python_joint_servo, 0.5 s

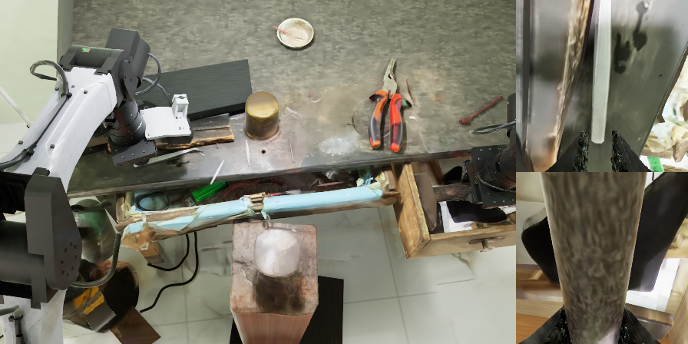R joints -14 114 61 -32 -9 74, 340 -371 -42, 13 12 -98, -99 -1 -13, 29. L joints -15 135 115 -70 0 64, 441 196 29, -1 0 -100, -98 -19 1, 18. Camera 25 30 836, 41 -3 -91, -11 -99 -1
right.servo_j([-0.251, 1.986, 1.065, -0.551, -0.159, 1.300])
right.gripper.move(0.029)
left.servo_j([-0.254, 2.356, 2.003, -1.222, 0.003, 1.121])
left.gripper.move(0.018)

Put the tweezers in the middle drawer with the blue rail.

right.servo_j([-0.234, 2.036, 1.042, -0.452, -0.134, 1.327])
right.gripper.move(0.000)
left.servo_j([-0.266, 2.369, 1.960, -1.151, 0.000, 1.117])
